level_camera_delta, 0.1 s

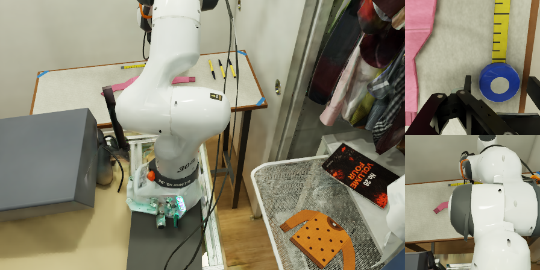R -118 956 1245, 0 100 -1, -14 1 99, 70. Camera 932, 0 76 65, 100 0 0

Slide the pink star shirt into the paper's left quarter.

R499490500500500500499
